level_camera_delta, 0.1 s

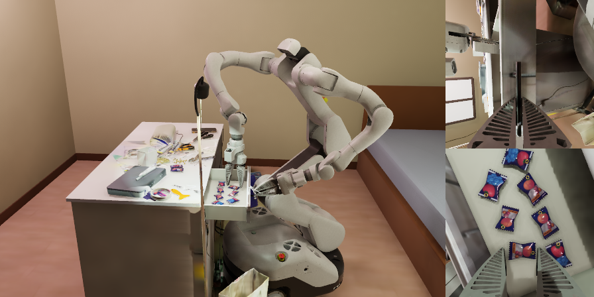R 60 857 1819, -3 100 -6, -89 0 45, 62. L 162 834 1684, -93 37 7, 37 93 -3, 9. Camera 896, 0 34 94, 100 0 0

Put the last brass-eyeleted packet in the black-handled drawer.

R499459502500501500502 L500500500500500500496
